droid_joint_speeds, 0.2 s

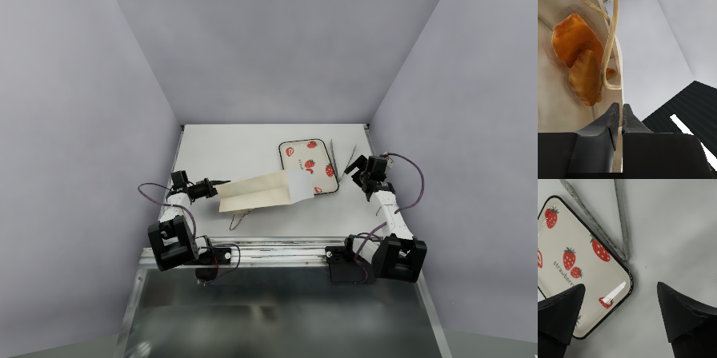R joints -9 62 43 -22 6 35, 313 -353 157, 72 -23 -66, -57 -74 -36, 87. L joints 19 72 34 -22 72 -86, 261 211 197, 45 -85 -27, 79 25 56, 3. Camera -172 46 972, 50 -1 -86, -1 -100 0

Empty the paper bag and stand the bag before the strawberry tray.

[0.00, 0.00, 0.00, 0.00, 0.00, 0.00, 0.00, 0.07, 0.33, 0.10, -0.18, 0.11, 0.26, 1.00]
